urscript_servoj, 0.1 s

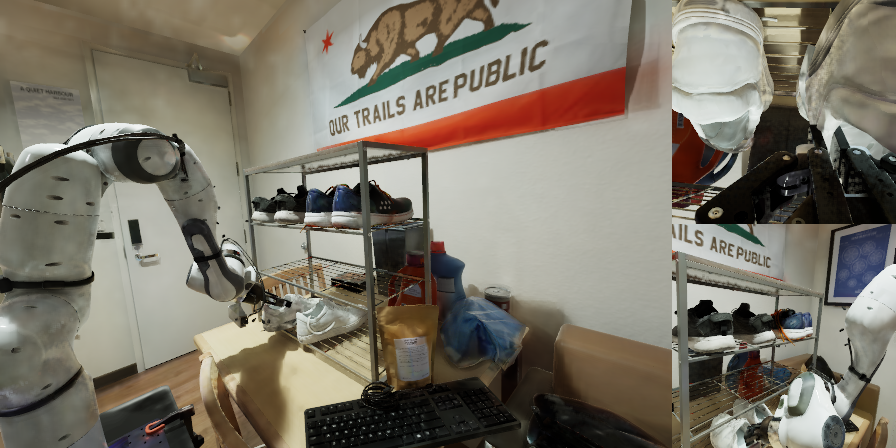R joints -14 15 37 -138 -127 138 139, 575 173 133, 84 -15 -52, 12 99 -9, 11. Camera 86 -651 527, 67 73 -12, 73 -68 -7
servoj([-0.2374, 0.2674, 0.6471, -2.4095, -2.2247, 2.4031, 2.4198])
rq_move(223)

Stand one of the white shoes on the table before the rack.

servoj([-0.2327, 0.2089, 0.6580, -2.4415, -2.1999, 2.3970, 2.4460])
rq_move(255)
